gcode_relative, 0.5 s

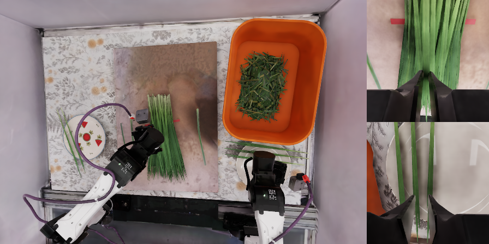R 289 -318 62, 16 -40 -90, -98 1 -18, 21. L 327 90 100, 32 7 -95, 26 -97 2, 6. Camera 477 -119 872, -10 14 -99, 9 -98 -15

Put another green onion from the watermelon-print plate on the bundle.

T1 G91 G1 X-0.6 Y-0.6 Z-0.7 A-0.1 B0.0 C-0.1 S21.8
T2 G91 G1 X-0.3 Y0.1 Z0.1 A-0.1 B-0.1 C0.1 S5.0
